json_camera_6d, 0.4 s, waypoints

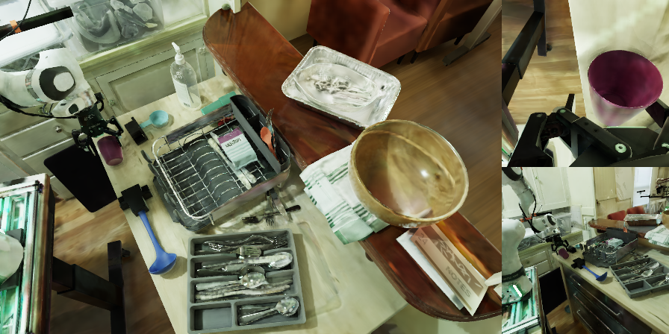R -488 -55 1094, 21 81 55, 90 -38 21, 85. Camera 960, 1 -50 -86
{"arm": {"position": [-0.488, -0.055, 1.094], "rotation": [-0.380, -0.449, 0.809, 0.900, -0.380, 0.212], "gripper": 0.085}}

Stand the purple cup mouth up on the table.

{"arm": {"position": [-0.478, -0.053, 1.101], "rotation": [-0.351, -0.293, 0.889, 0.896, -0.380, 0.229], "gripper": 0.085}}
